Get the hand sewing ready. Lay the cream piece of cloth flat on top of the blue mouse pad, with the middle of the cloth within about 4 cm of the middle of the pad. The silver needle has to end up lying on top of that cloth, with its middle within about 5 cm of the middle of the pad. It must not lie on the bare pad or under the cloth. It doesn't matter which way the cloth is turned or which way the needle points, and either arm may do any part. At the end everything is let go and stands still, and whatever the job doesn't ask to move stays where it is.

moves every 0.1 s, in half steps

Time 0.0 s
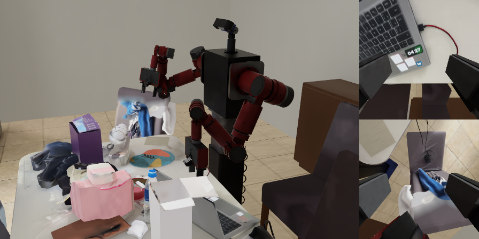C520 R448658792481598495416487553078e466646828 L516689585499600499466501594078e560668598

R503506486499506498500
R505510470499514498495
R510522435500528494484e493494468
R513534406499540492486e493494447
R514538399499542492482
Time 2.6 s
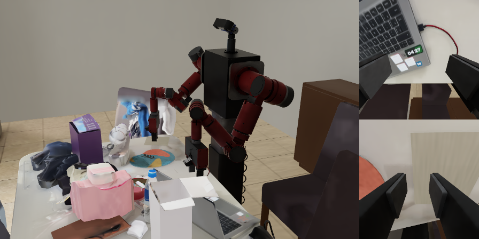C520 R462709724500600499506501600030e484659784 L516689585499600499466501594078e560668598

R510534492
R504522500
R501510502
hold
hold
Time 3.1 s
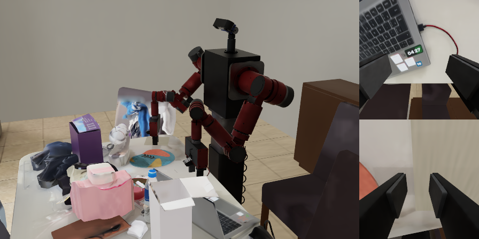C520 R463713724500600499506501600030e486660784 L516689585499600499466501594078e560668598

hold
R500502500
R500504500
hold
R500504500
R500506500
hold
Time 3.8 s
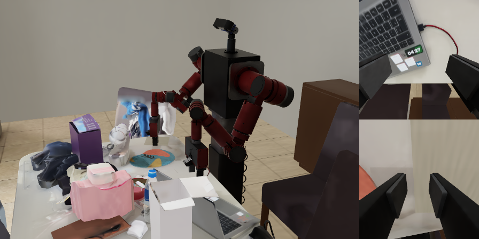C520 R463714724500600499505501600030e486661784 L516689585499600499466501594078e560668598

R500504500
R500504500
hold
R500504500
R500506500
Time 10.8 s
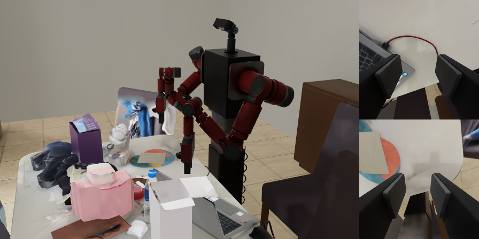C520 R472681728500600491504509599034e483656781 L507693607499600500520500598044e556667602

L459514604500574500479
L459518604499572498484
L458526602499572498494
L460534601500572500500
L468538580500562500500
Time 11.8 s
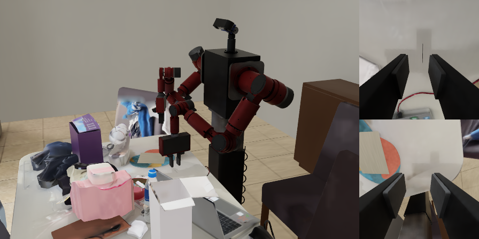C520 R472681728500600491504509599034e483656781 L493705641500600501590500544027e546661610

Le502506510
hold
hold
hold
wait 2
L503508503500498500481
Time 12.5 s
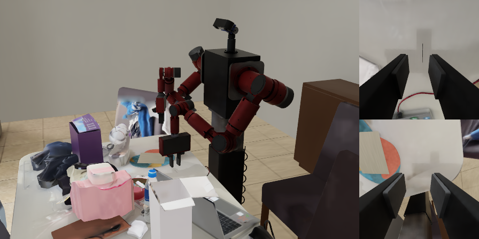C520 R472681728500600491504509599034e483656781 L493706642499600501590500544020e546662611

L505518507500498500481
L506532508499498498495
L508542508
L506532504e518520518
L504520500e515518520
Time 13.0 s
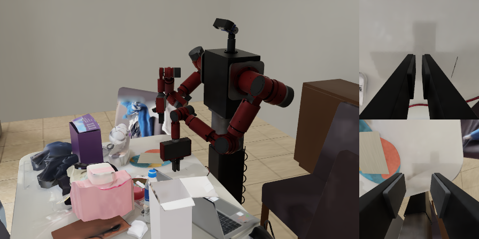C520 R472681728500600491504509599034e483656781 L494713643500600500589500545008e549666613

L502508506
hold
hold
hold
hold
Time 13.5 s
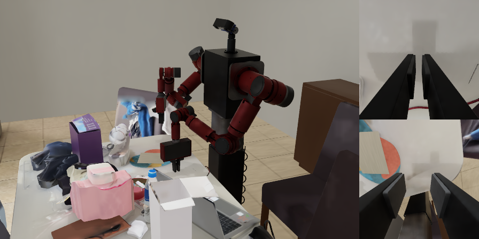C520 R472681728500600491504509599034e483656781 L494714643500600501589500545008e550666614

L507494501
L514488503500498500500
L539486510501496502500
L560484514500496500500
L570494517500496500500e547538526
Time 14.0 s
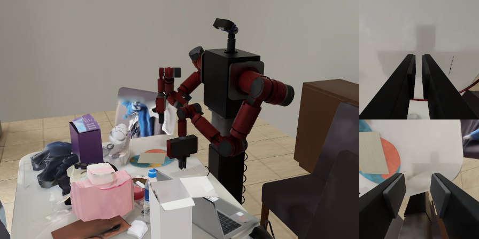C520 R472681728500600491504509599034e483656781 L502711645500600500588500547008e554670615

L570502518e554542532
L562512520502496499500
L549516514
L532516509
L517514504e527514523
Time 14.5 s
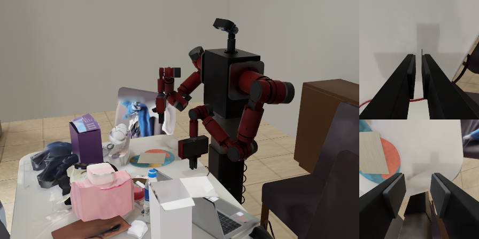C520 R472681728500600491504509599034e483656781 L516713648499600500587501550008e565677619

L507508501e516510524
L505504507
L502500499
hold
hold
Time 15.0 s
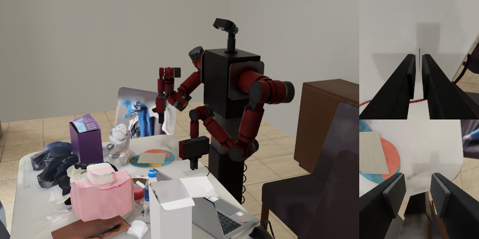C520 R472681728500600491504509599034e483656781 L517714648499600500587500550008e567679622

hold
L501502502
hold
L502502499
L500504500e510506524
L500504500e512506530
L502504506
L501504502
hold
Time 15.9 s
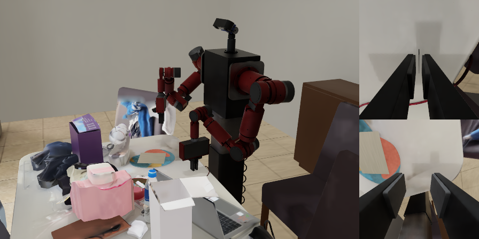C520 R472681728500600491504509599034e483656781 L517715648499600500587500550008e569680626

L501502502e506502519
L501504502e509502522
L502504504
L500504500
hold
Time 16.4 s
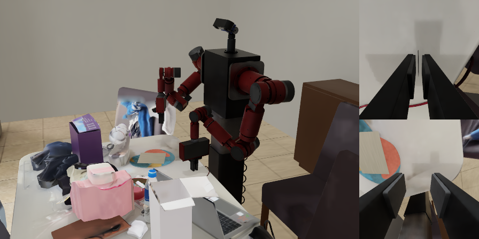C520 R472681728500600491504509599034e483656781 L517715649500600501587500550008e570680628

L499502498
L500500500
hold
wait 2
L500500500497500497500
L500500500491500495500
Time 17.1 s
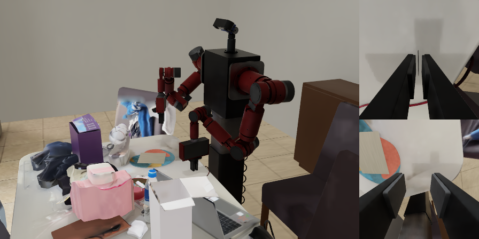C520 R472681728500600491504509599034e483656781 L517715649501600499587500550008e569680628

L500500500494500496500
hold
L500500500500500500500
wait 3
L500500500497500499500
L500502500494500496500
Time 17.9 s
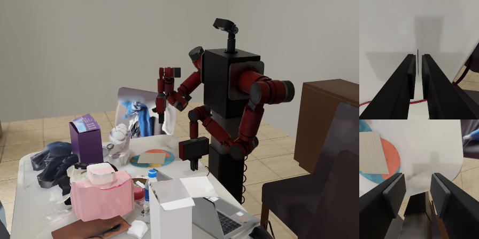C520 R472681728500600491504509599034e483656781 L517715649502600497587500550008e568679629

hold
hold
hold
hold
L500502500503500501500
L500502500506500504500
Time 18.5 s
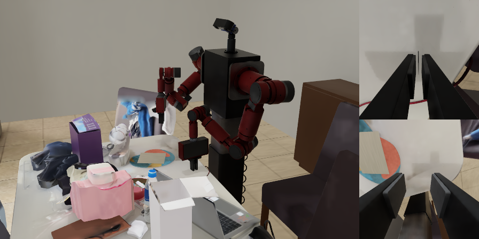C520 R472681728500600491504509599034e483656781 L517715649502600497587500550008e568679629

hold
hold
hold
hold
L500500500497500497500
L500500500491500495500
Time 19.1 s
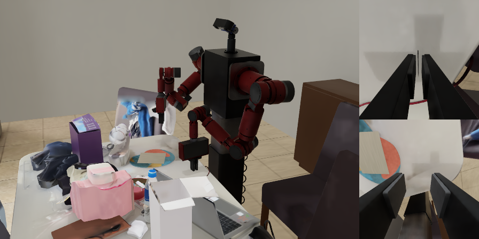C520 R472681728500600491504509599034e483656781 L517715649502600497587500550008e568679629

hold
hold
hold
hold
L500500500500500500495
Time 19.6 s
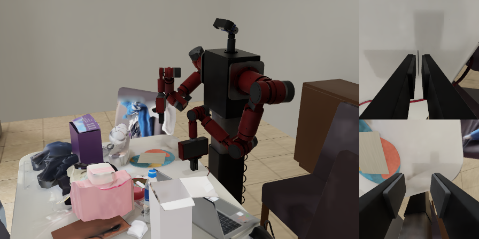C520 R472681728500600491504509599034e483656781 L517715649503600495587500550004e567679630

L500500500500500500495
hold
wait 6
L500500500500500500505
L500500500500500500505
hold
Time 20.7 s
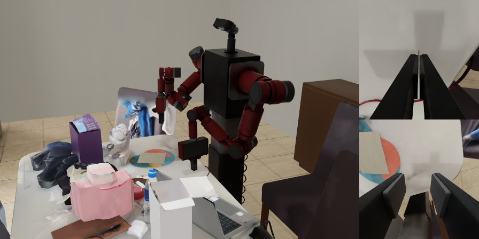C520 R472681728500600491504509599034e483656781 L517715649503600495587500550001e567679630

hold
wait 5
L500500500508500503500
L501500502514500507500
L502504499509500505500
L500500500500500500500
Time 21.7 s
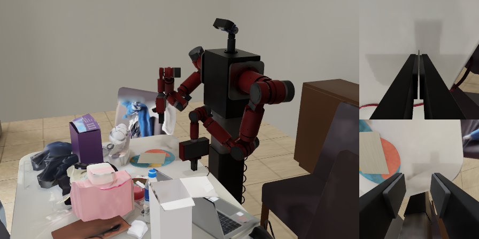C520 R472681728500600491504509599034e483656781 L517715649500600500587500550002e570680628

L500500500500500500500
hold
hold
L500496500
L500490500
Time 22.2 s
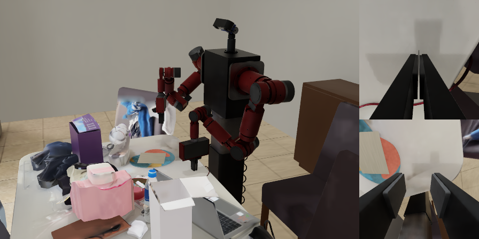C520 R472681728500600491504509599034e483656781 L517715649500600500587500550002e570680628

L495480498
L490472496
L493482499e492494518
L496494502e501500517
hold
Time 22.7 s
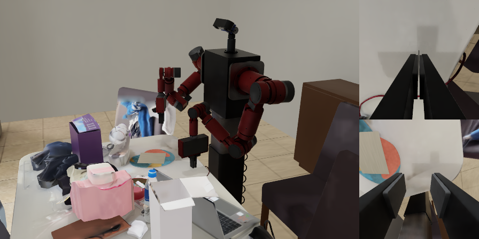C520 R472681728500600491504509599034e483656781 L516711648500600500587500550002e567678631

hold
hold
L484496509500502500500
L470490517500504500500
L437484546502518504500
L409482572502532506500
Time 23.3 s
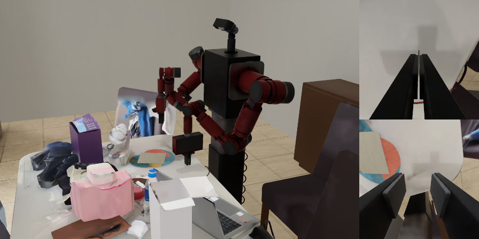C520 R472681728500600491504509599034e483656781 L509710653500600501590500544002e561675633

L394488574502536510500
L390496569502536516500
L389502557502536521500
L386506549503534523500
L408510538502524516500
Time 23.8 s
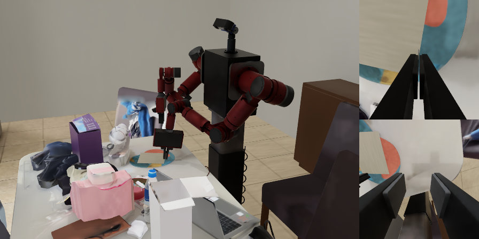C520 R472681728500600491504509599034e483656781 L477710672484598507598515509002e545661636

L428510530501514513500
L452508520500506506500
L472506511
L487502505
hold
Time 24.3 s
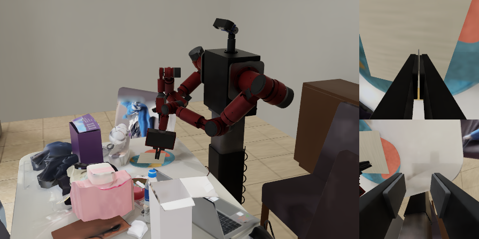C520 R472681728500600491504509599034e483656781 L468712676481598508598519505002e540655638

hold
hold
hold
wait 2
L500498500500500500511
L500498500500500500511
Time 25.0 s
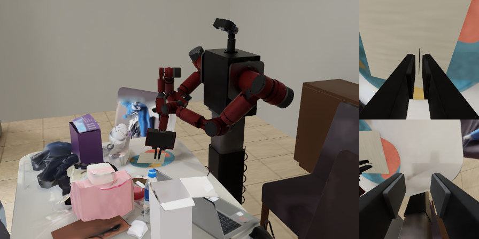C520 R472681728500600491504509599034e483656781 L468712676481598508598519505011e539654638

L502482499500500500505
L502466499
L507428495500500500508
L511394491499500498507
L519390483e477472481
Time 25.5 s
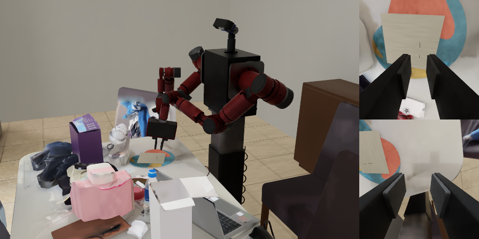C520 R472681728500600491504509599034e483656781 L471695674482598508598517505021e537651638

L529398475500500500500e480478473
L525434472
L518462482
L511484491
L502496499
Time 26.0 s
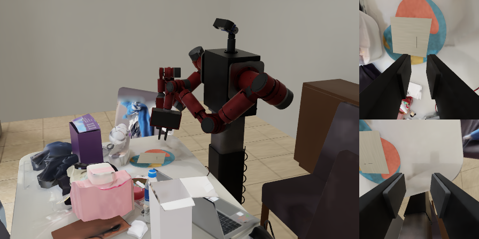C520 R472681728500600491504509599034e483656781 L476682670482598507598518505021e535650634

hold
hold
hold
hold
hold
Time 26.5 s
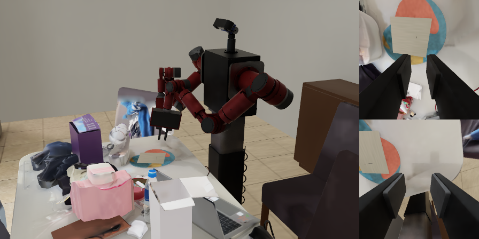C520 R472681728500600491504509599034e483656781 L476682670482598507598517505021e535650634

hold
hold
hold
hold
hold
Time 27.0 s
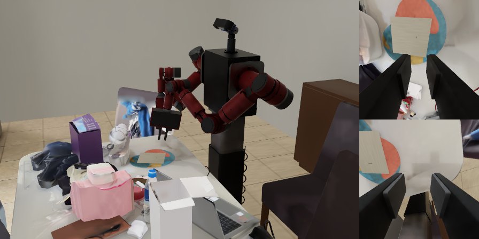C520 R472681728500600491504509599034e483656781 L476682670482598507598517505021e535649634

hold
hold
hold
hold
hold
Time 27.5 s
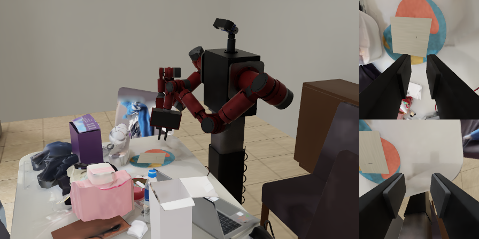C520 R472681728500600491504509599034e483656781 L476682670482598507598517505021e535649634

done
